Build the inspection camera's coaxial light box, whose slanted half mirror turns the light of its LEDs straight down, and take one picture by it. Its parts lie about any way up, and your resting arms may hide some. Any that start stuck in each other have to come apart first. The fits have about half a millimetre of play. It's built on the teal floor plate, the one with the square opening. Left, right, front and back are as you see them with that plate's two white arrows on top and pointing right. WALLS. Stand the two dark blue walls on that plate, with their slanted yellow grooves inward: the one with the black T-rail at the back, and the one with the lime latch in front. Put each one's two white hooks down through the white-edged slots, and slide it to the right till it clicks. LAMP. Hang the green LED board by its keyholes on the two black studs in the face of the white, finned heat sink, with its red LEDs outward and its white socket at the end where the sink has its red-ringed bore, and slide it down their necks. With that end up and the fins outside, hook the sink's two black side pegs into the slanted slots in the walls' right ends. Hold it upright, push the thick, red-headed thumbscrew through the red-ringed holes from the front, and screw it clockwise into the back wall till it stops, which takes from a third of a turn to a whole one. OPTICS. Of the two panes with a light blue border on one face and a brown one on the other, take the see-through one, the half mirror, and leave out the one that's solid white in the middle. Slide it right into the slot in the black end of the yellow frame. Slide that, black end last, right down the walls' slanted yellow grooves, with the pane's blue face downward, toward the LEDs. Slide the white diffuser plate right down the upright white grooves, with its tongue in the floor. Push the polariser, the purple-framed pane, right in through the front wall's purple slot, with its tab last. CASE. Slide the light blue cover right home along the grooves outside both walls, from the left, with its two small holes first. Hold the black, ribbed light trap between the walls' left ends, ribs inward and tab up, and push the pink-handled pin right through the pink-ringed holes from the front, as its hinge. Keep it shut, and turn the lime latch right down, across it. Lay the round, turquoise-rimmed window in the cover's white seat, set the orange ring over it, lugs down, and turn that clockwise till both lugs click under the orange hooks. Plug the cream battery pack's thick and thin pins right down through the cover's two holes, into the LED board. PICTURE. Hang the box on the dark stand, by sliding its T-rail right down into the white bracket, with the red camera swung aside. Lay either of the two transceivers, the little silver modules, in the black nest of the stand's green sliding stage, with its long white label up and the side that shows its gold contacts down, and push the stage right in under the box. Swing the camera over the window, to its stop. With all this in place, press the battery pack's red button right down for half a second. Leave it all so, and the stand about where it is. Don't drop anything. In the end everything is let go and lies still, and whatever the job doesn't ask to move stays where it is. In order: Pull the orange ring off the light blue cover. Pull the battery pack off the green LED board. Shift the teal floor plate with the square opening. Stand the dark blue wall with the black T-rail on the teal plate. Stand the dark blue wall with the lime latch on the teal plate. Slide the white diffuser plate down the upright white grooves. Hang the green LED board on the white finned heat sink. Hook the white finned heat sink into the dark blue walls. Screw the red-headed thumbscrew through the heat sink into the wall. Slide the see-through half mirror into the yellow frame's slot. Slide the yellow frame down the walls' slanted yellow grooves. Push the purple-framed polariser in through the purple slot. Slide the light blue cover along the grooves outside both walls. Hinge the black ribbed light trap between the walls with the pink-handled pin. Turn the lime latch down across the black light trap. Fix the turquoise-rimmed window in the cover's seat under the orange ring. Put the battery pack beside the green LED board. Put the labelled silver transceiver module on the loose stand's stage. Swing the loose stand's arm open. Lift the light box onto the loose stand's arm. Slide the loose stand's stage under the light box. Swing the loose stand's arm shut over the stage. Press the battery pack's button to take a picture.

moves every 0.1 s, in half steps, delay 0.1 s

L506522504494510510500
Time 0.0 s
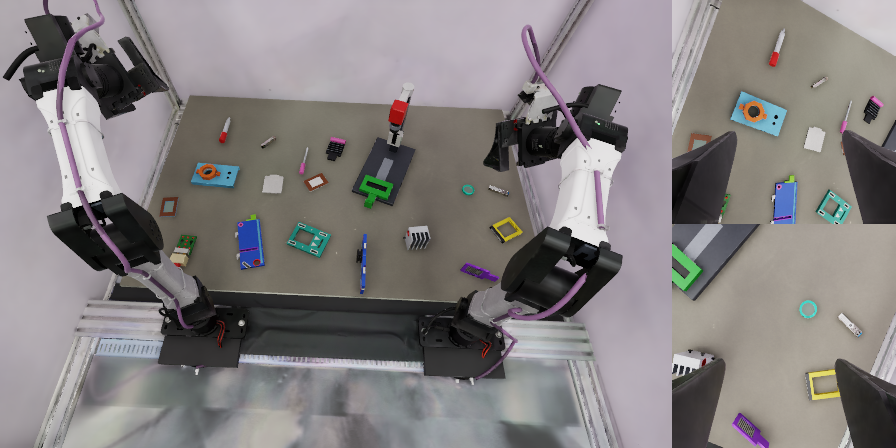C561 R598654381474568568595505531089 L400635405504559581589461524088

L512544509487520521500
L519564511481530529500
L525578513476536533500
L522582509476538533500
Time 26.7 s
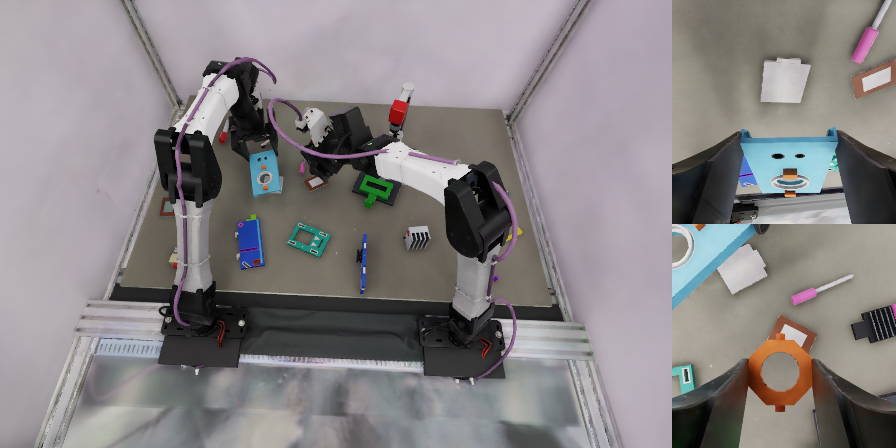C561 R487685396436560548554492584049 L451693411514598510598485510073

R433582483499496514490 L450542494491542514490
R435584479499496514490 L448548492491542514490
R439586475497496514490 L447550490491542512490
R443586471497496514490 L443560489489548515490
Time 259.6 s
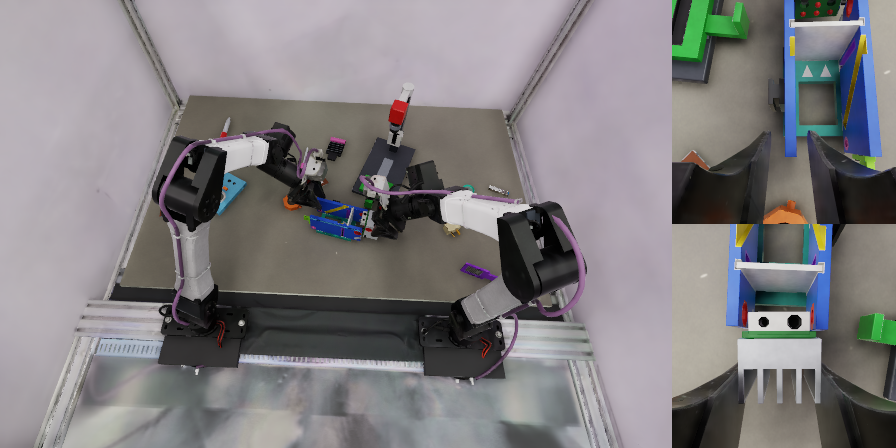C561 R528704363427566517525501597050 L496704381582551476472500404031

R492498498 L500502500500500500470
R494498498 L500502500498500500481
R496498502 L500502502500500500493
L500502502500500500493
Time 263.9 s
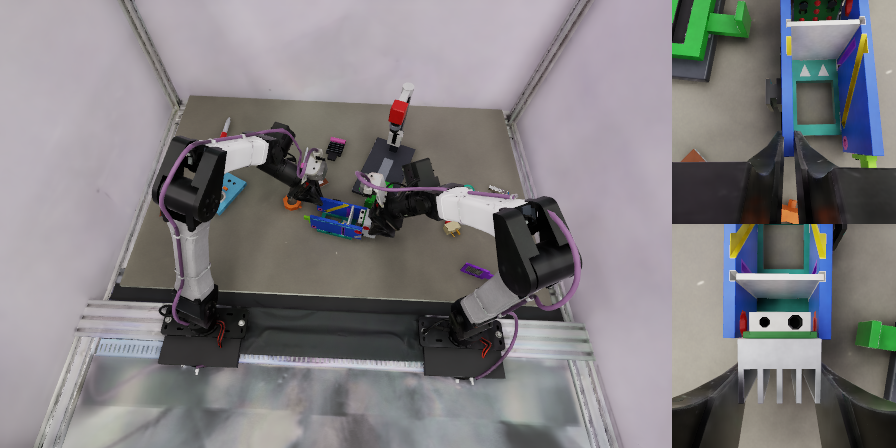C561 R526705364428567517526504596050 L496704381582551476472500404008

R496498502
R496498502
R496498502
R496498502
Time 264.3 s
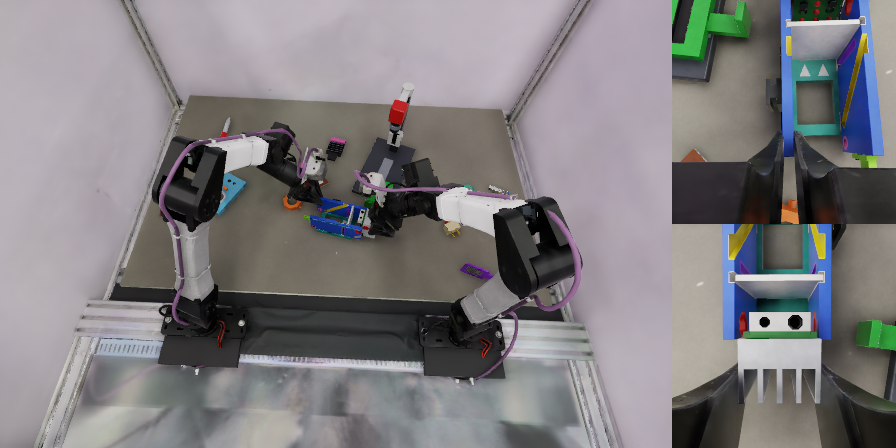C561 R526705364428568518527504596050 L496704381582551476472500404008

R496498502
R496498502
R496498502
R496498502
R496498502
R498496502506500498490
R500492502508500496490
R498492502508500496490
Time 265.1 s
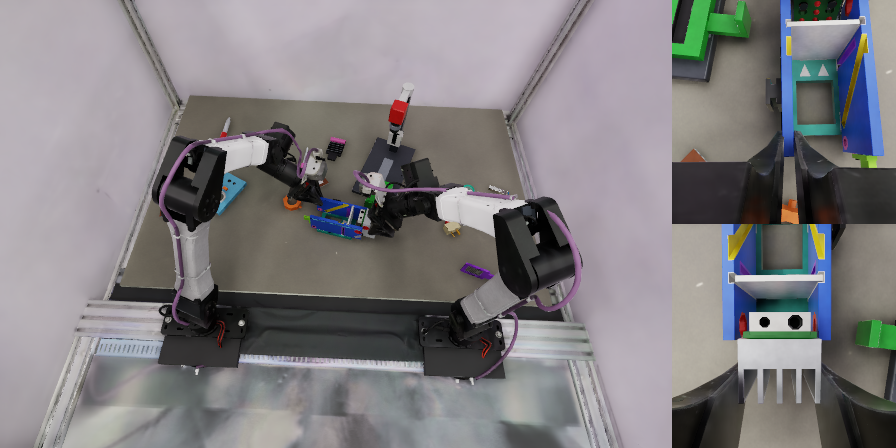C561 R526705364429568518527503596050 L496704381583551476472500404008

R498494502506500498490
R500498502
R498498504
R496502504500500500490
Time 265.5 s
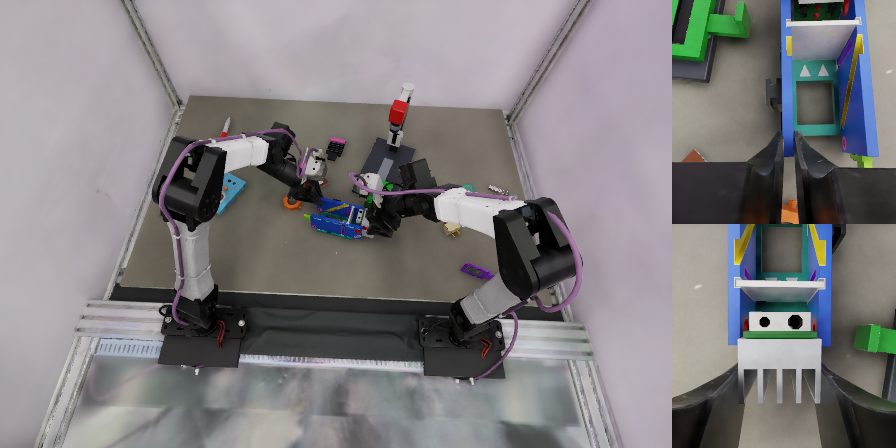C561 R525705364430569519527501596050 L496704381583551476472501404008

R492506506
R492504504
R494504504
R498500504
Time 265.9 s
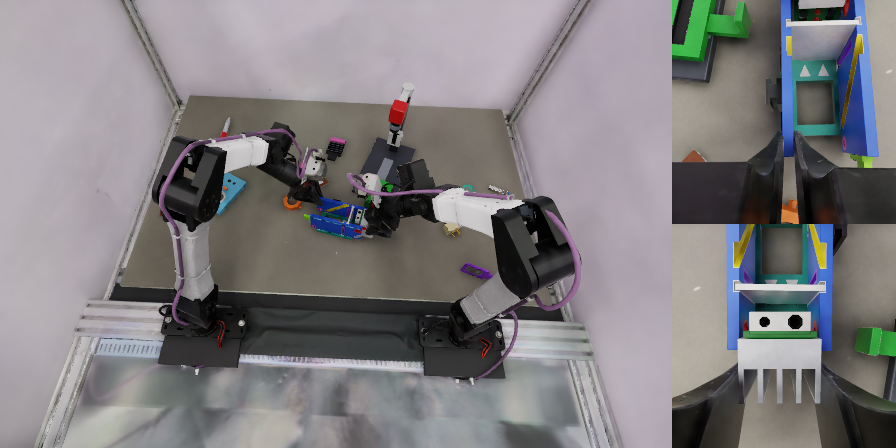C561 R524705364430569519527501596050 L496704381583551476472501404008

R498500504
R498500504
R498500504
R498500504
R498500504
hold
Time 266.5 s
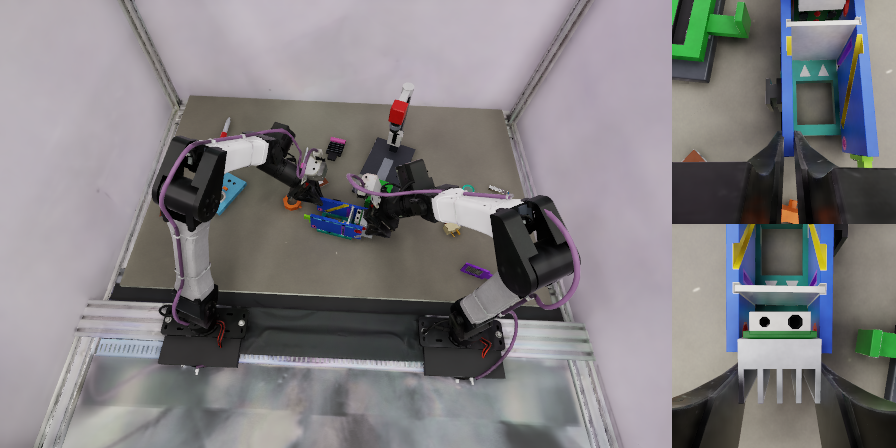C561 R524705364430569519527501596050 L496704381583551476472501404008

hold
R502498504
R502498504
R502498502
hold
R500502502496500502490
R498506504494500502490 L502500500
R494510504496500500490
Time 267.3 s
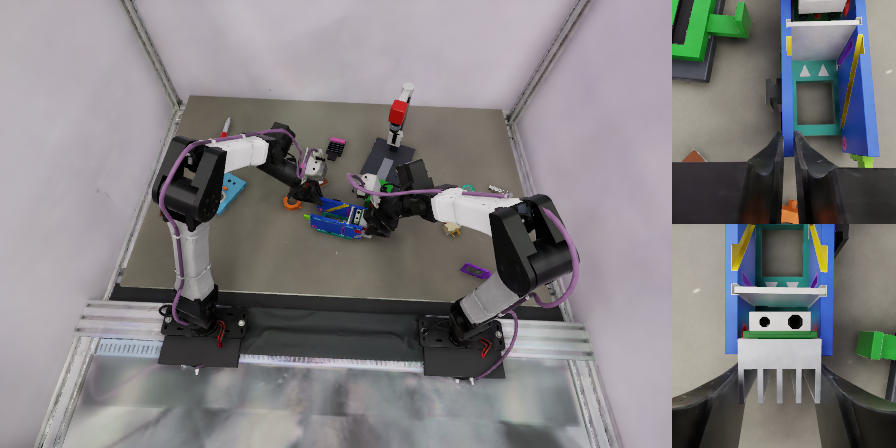C561 R524706365429569518527502596050 L496704381583551476472500404008

R492510502498500496490 L504500500
R490512502500502494490 L504500500
R488514505502504492490 L506500498
R492512504502504492490 L506500498
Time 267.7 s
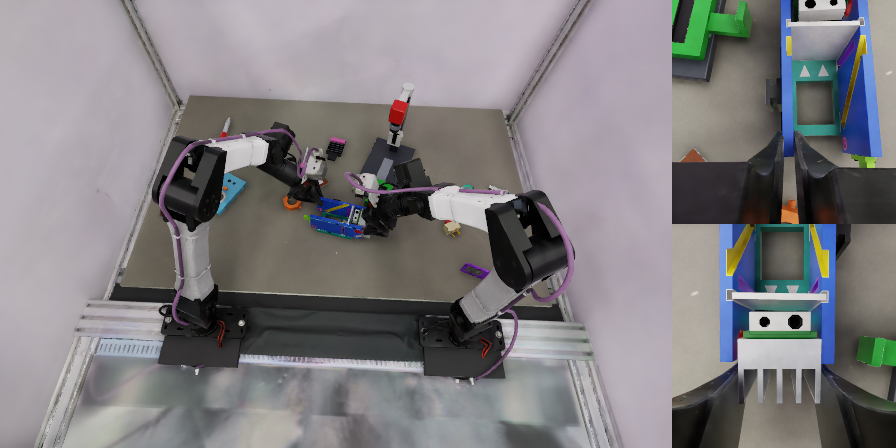C561 R523707365430570517526503596050 L496704381583551477473500404008

R496508502500504494490 L504500498
R496508502 L504500498
R496508502 L504500498
R496508502 L504500496
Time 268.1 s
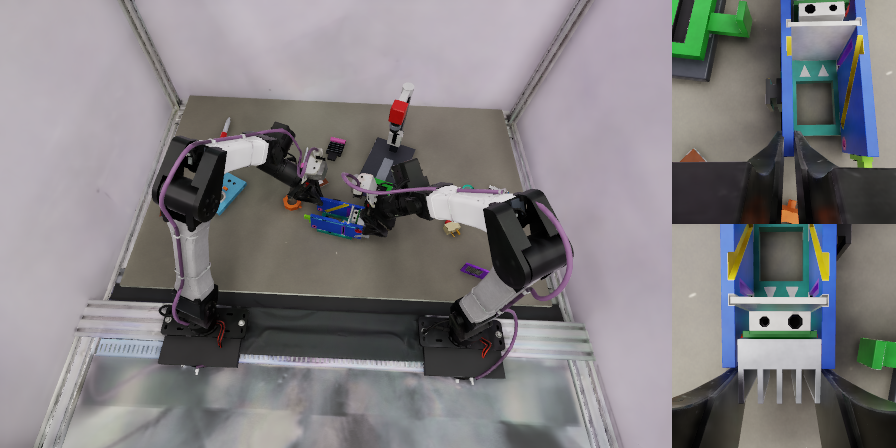C561 R523707365431570518527502596050 L496704381583551477473499404008

R496508502 L504500498
R496508502 L504500498
R496508502 L504500496
R496508502 L504500498
R496508502 L504500498
R496508502 L504500498
R496508502 L504500498
R496508502 L504500498
R498504502500500494490 L504500498500502500517
R498500502500500490490 L504500498500502500517
R498502500500500492490 L506500498500502500516
R503506488496500492490 L502490506
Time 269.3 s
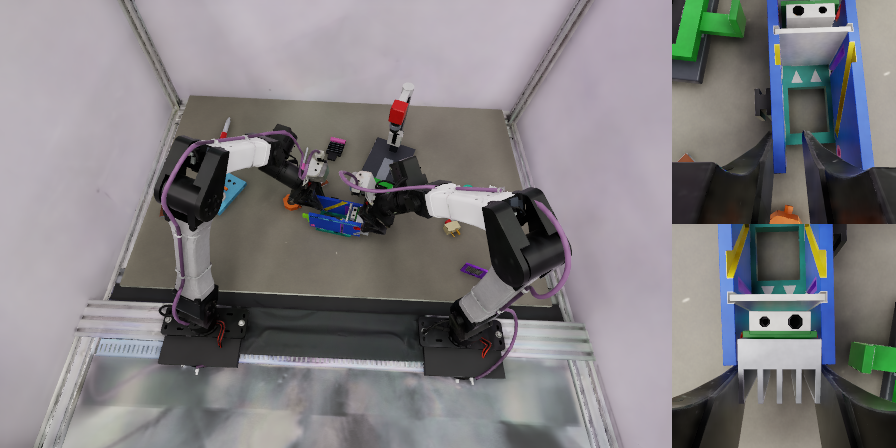C561 R521706368431570519527500596050 L497707380582552474471498404024

R509512482494500492490 L498482510506498498500
R509514482494500492490 L498482510506498498500
R509514482494500492490 L498482510
R509512482494500492490 L498482510
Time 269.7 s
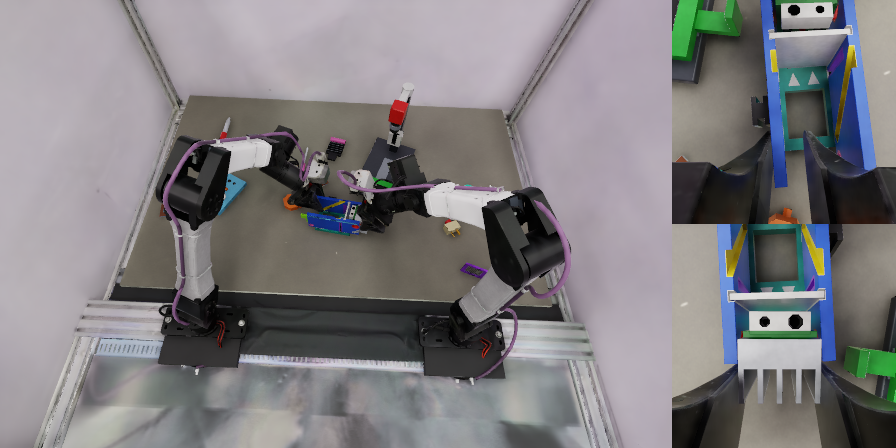C561 R521706368432570520527499596050 L497707380582552474471498404024

R509512482494500494490 L498482508
R509512482492500494490 L498484508
R509510482492500496490 L500484506
R507508484494500496490 L500486506
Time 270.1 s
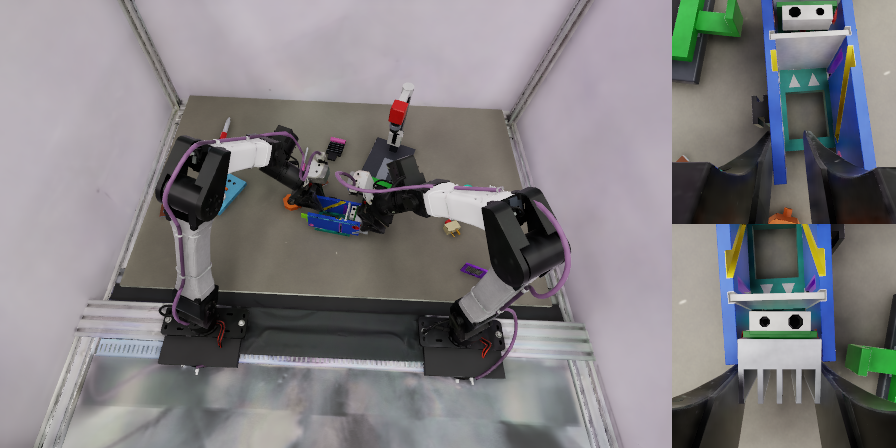C561 R521706367433571520527499596050 L497706380582552475471499404024

R505508486494498496490 L500492504
R505508486494498498490 L500498502
R505508486494500498490
R507508488494500498490
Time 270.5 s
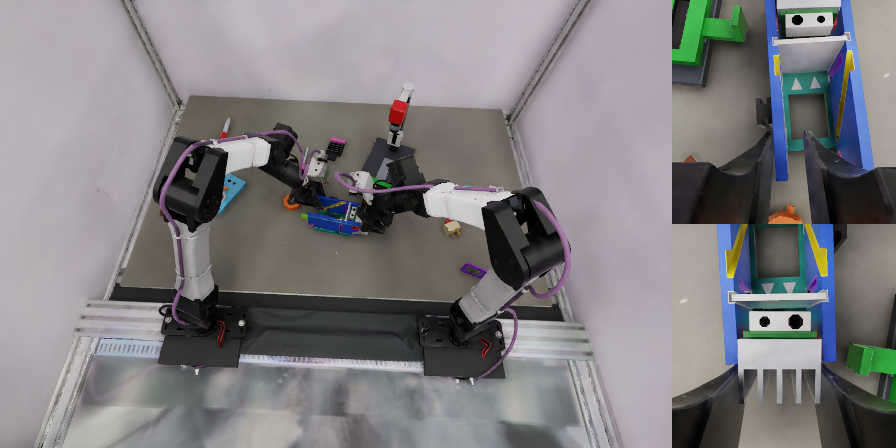C561 R521706367433572519527499596050 L497705380582552475471500404024

R505506488494500498490
R505506488
R506506490
R504506492
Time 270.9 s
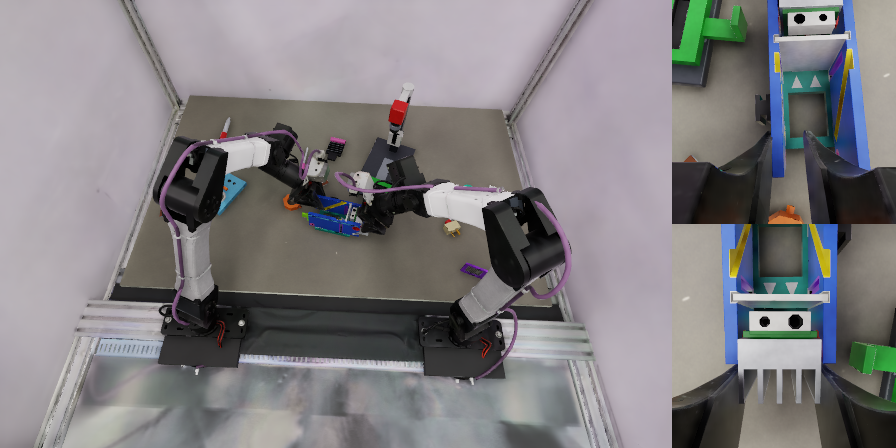C561 R522706367433572518527500596050 L497705380582552475471500404024

R504506494
R502506496
R502506496
R502506496
R502504496
R502504496
R502504496
R502504496
R502504494
R502504496
R502504496
R502504496
R500504496
R500504498
R502504498
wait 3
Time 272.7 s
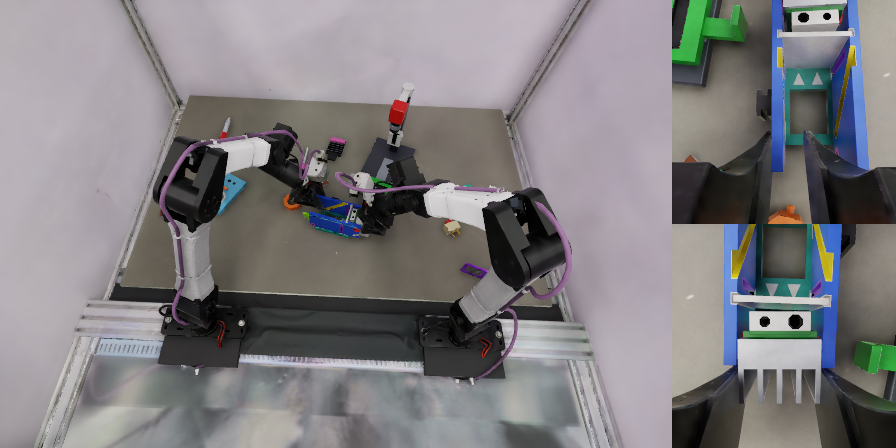C561 R522707366433572517526501596050 L497705380582552476471500404024

hold
L490484504498500500516
L480468507498500500516
L474452509500500500512
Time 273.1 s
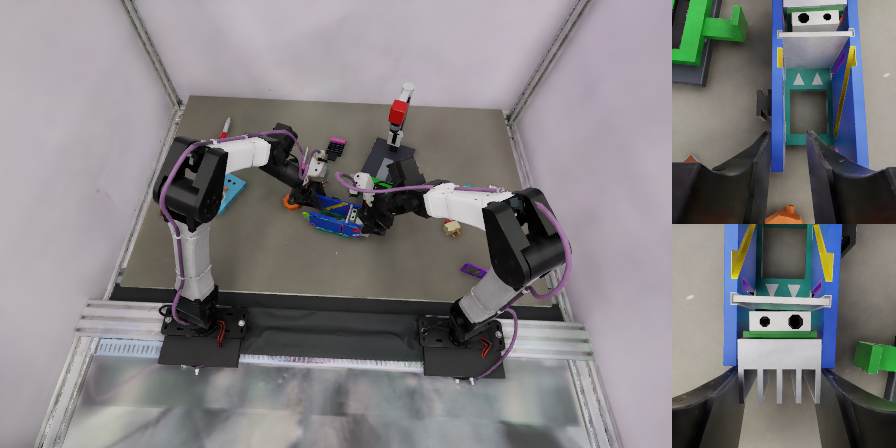C561 R522707366433572518526501596050 L496704380582552475472499404039

L466444508
L466436508500500500500
L468424508500498502500
L461436532498486508500
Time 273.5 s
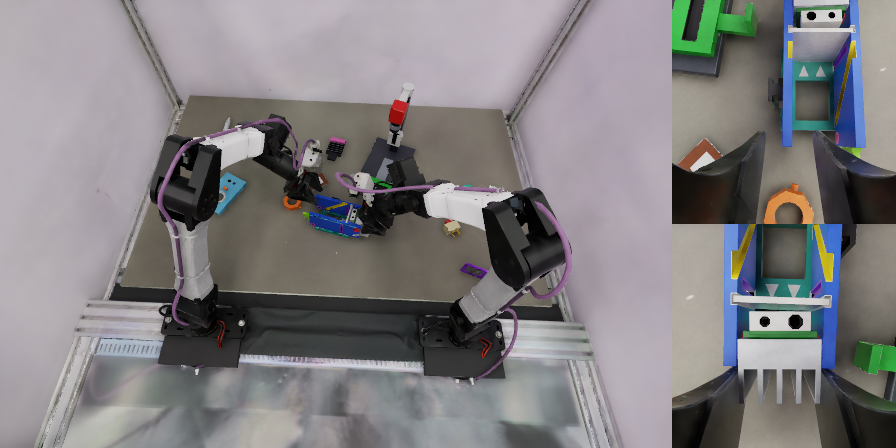C561 R522707366433572518526501596050 L493698384582552476473498404040

L452456550499476516500
L456476544497478516500
L452496550493472520500
L451510554491468522500
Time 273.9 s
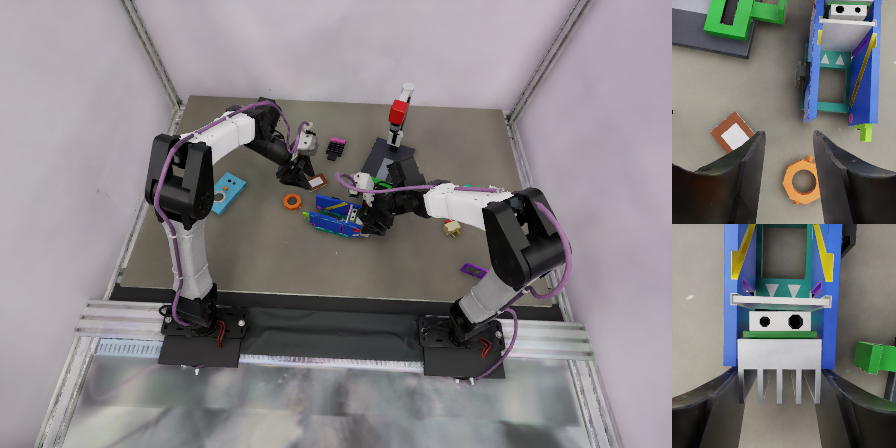C561 R522707366433572518526501596050 L487692392581557486483499401040

L458516546491470518500
L451526556489466521500
L447532567489462521500
L455530562493468516500
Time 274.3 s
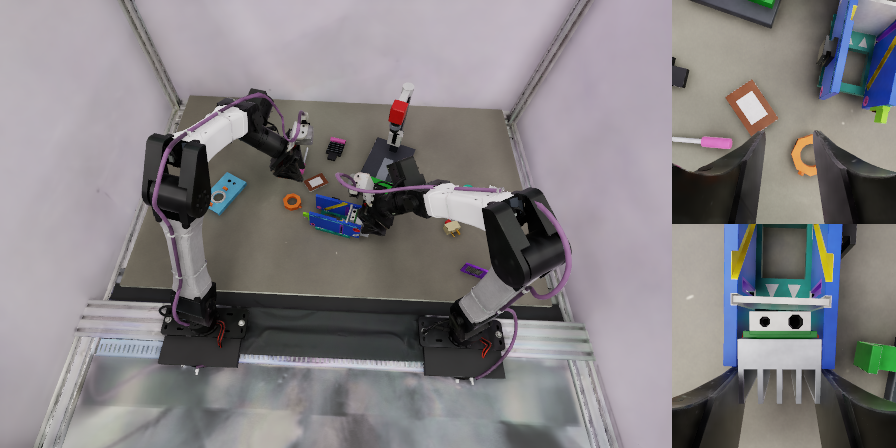C561 R522707366433572518526501596050 L481693399577564495498495400040

L449530568495462516500
L445528571495460516500
L455522562497466514500
L449522570497462514500
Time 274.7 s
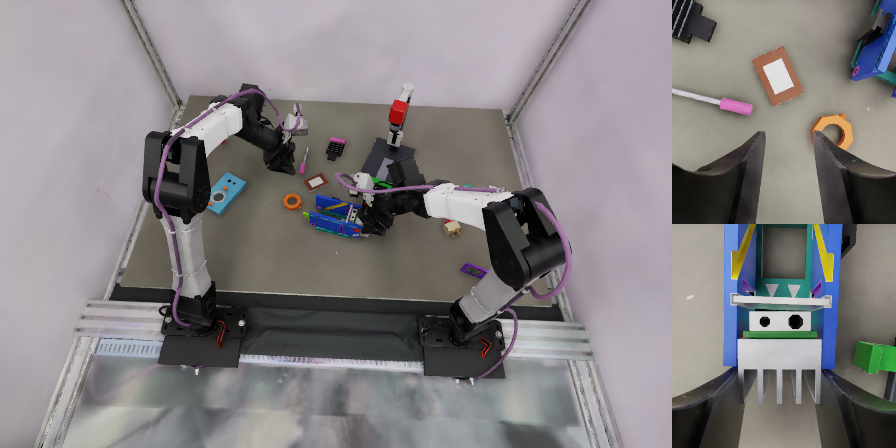C561 R522707366433572518526501596050 L473695407572570506515493401040

L443522573497458514500
L453520562496466510500
L445520569498462510500
L439520571498458510500
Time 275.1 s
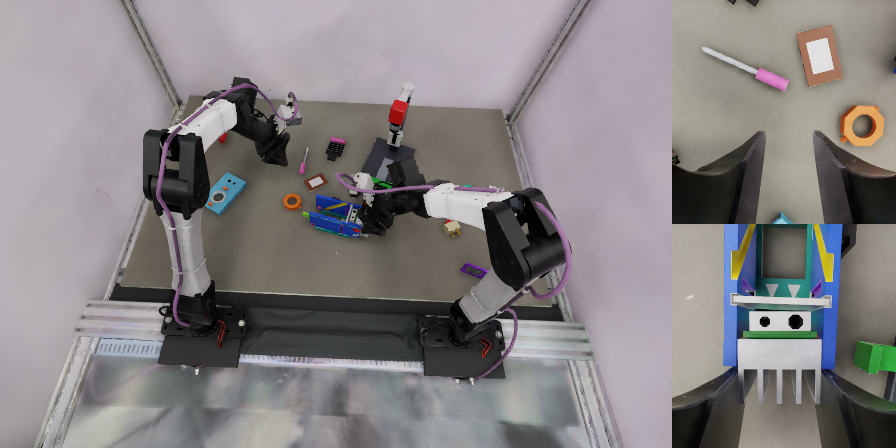C561 R522707366433572518526501596050 L467697415566574516532492405040

L451518560498464510500
L443516567500460510500
L437516571500456510500
L449514558502464508500
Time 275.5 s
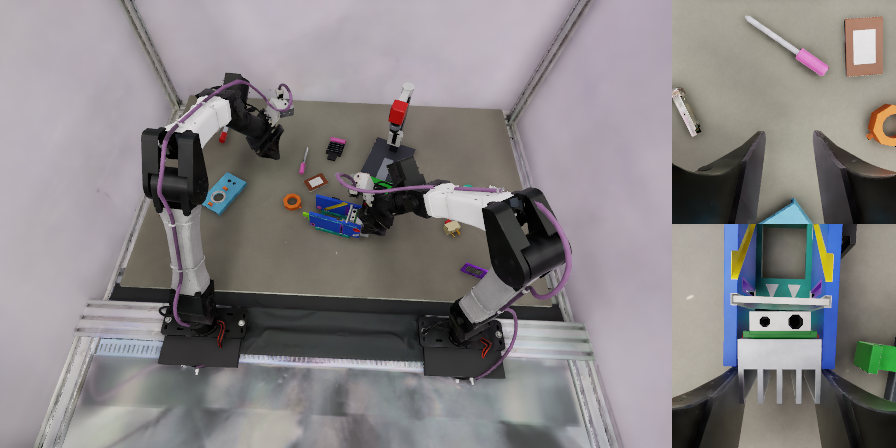C561 R522707366433572518526501596050 L459698422559577526548493413040

L439514565502460508500
L433514567502456506500
L447512559504464506500
L437512563504460506500
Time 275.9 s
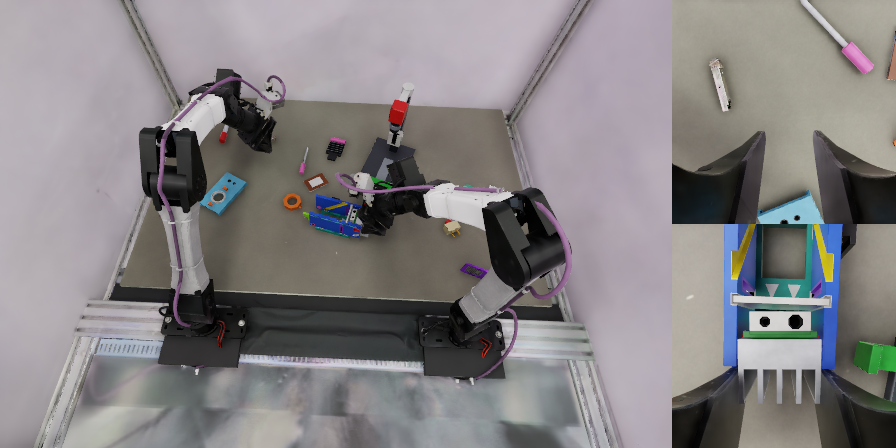C561 R522707366433572518526501596050 L450699430550579537565495424040

L431510565504456506500
L421508574506448504500
L410506580508444504500
L406506577510442504500
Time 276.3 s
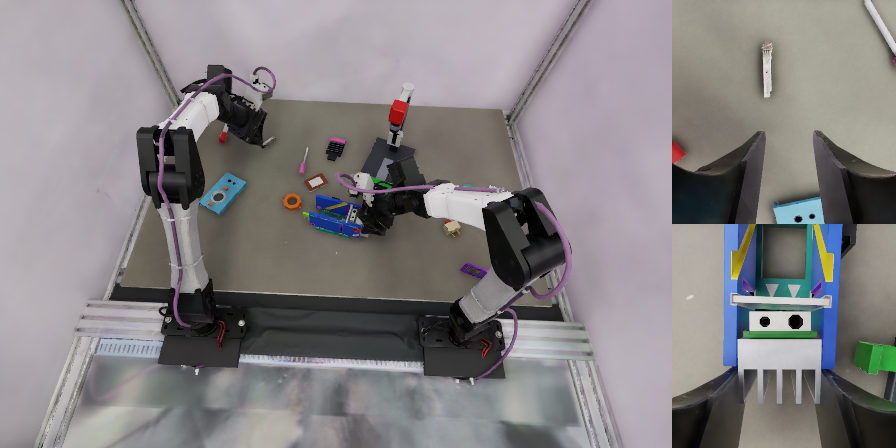C561 R522707366433572518526501596050 L442700436541579545578496437040

L406504577510440504500
L405500575512440501500
L405498573514442501500
L429498557512456501500
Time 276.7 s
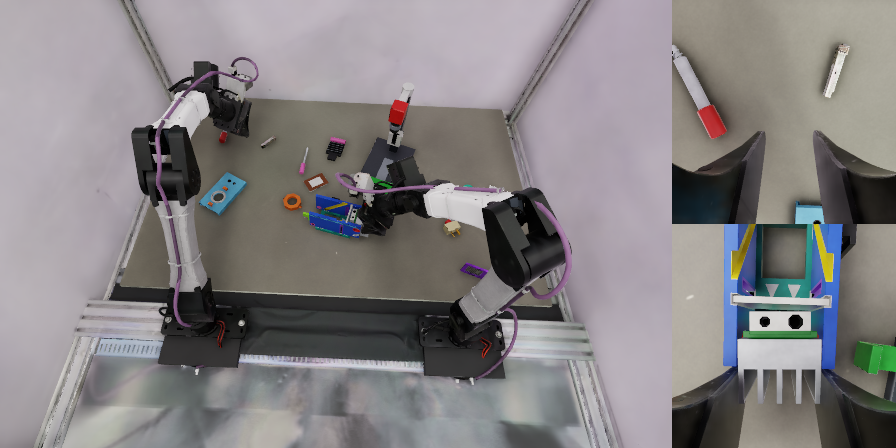C561 R522707366433572518526501596050 L429700444527579556591498460040

L432498551512458501500
L438498549512462499500
L440496549514464499500
L448498542512472501500
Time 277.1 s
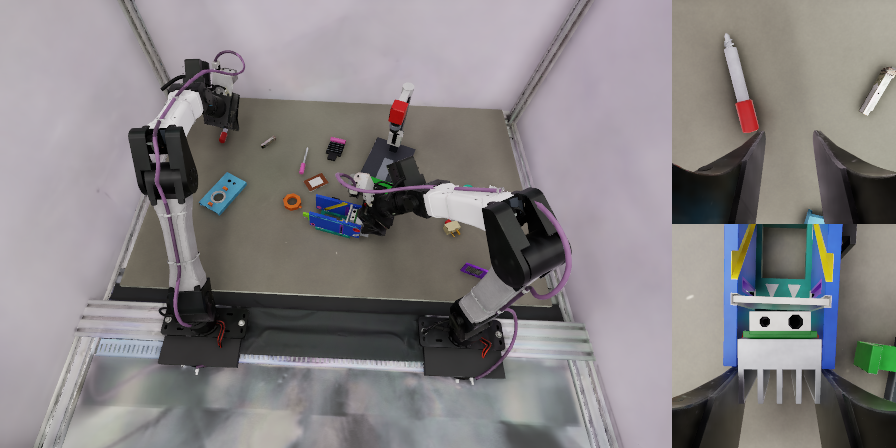C561 R522707366433572518526501596050 L422699448517577561597498476040

L454508536512476501500
L463516532510482502500
L471520529510484502500
L473526525508486502500
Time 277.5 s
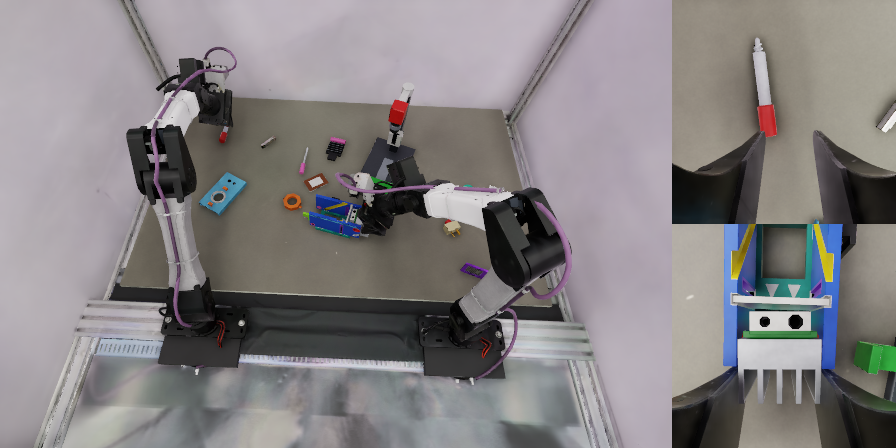C561 R522707366433572518526501596050 L418699451512575565599498484040

L471530521506486502500
L471534519506488502500
L471540515504488502500
L473542513504488502500
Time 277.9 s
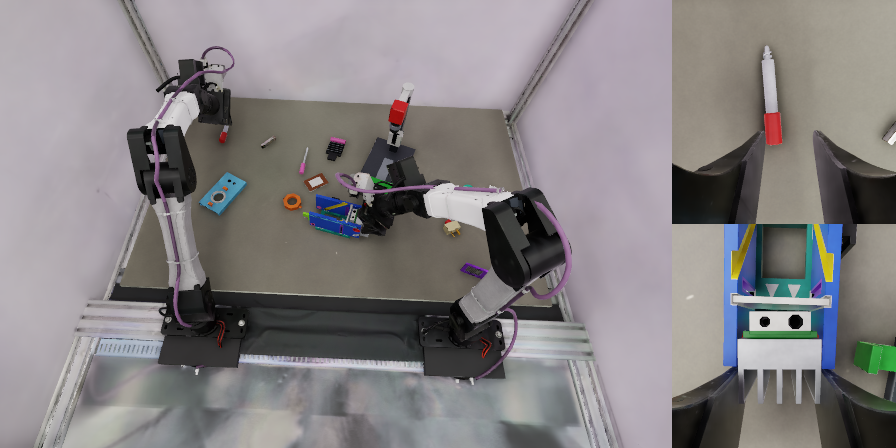C561 R522707366433572518526501596050 L416701452510574567599498487040

L477536513504490502500
L481528513504492504500
L483520513504492504500
L482518511504494504500
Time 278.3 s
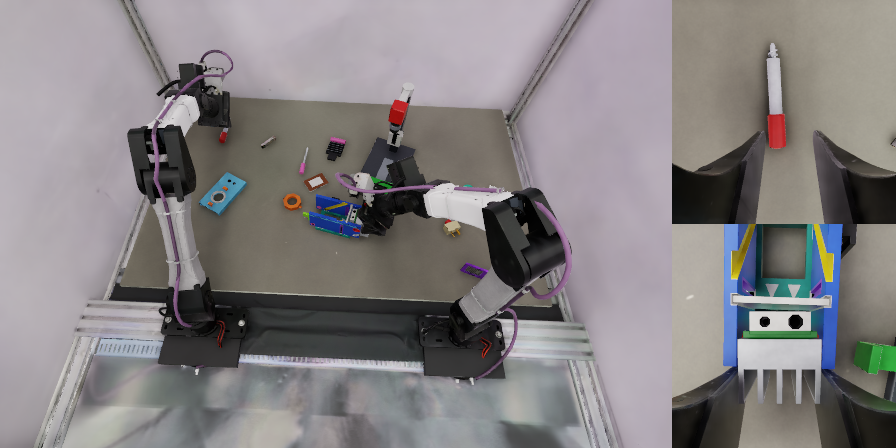C561 R522707366433572518526501596049 L415703453509574567599498489040

L484520511502494502500
L484520509502494502500
L486520507
L488514505
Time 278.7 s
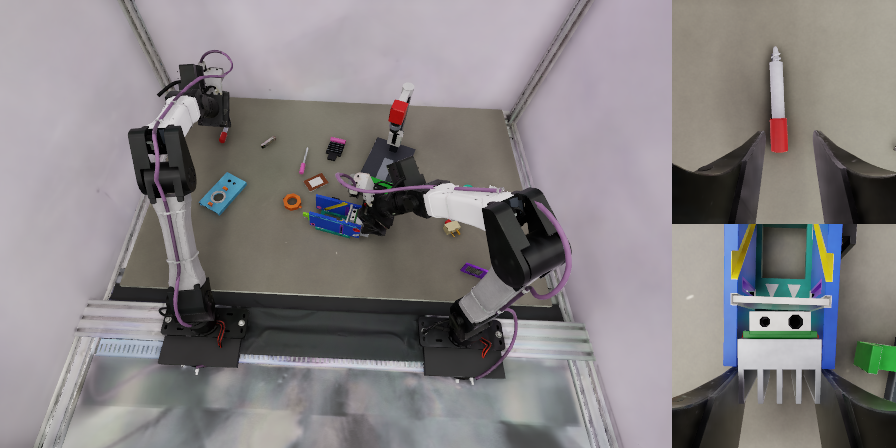C561 R522707366433572518526501596049 L414705453507573568600499491040

L492506502
L496498502
L500496502
L502496500
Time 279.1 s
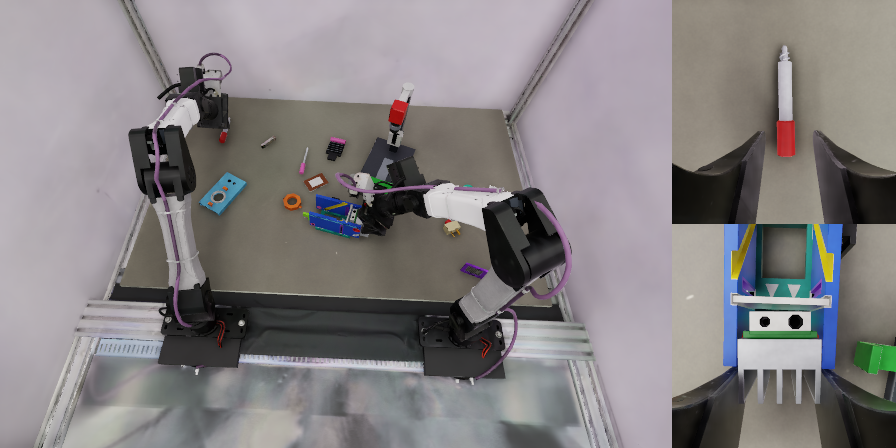C561 R522707366433572518526501596049 L413705454506573568600499492040

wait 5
L498516498
L496530496
L494542496
L492544498
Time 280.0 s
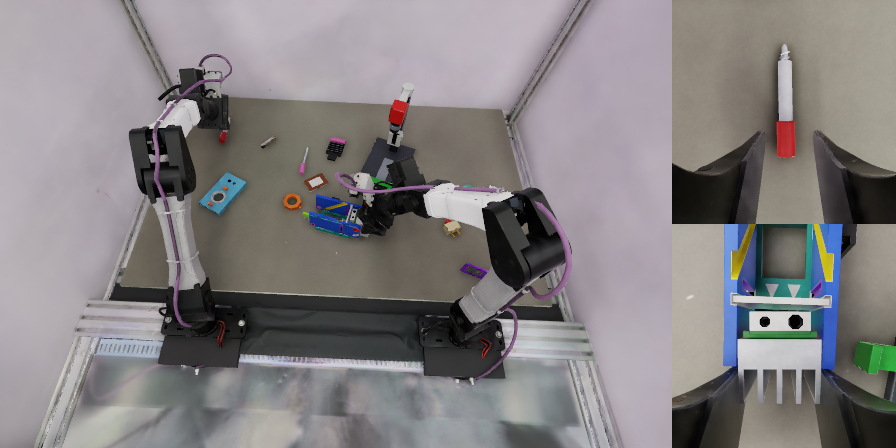C561 R522707366433572518526501596049 L413708453506574567600499492040

L492532504
L494528504
L496524504
L498524504
